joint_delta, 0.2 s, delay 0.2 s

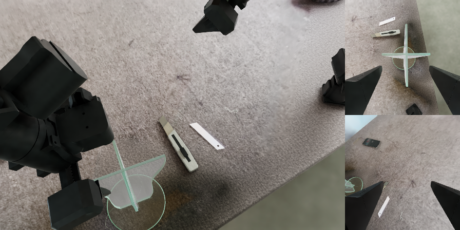R joints 7 83 82 -50 4 17, 219 -135 245, 41 49 -77, 65 -75 -13, 86. L joints -19 72 83 -78 8 16, 19 191 244, -7 -39 -92, -99 15 1, 86. Camera -185 172 664, 46 -26 -85, -49 -87 0

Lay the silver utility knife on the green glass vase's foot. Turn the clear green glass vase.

R596682618426543740500
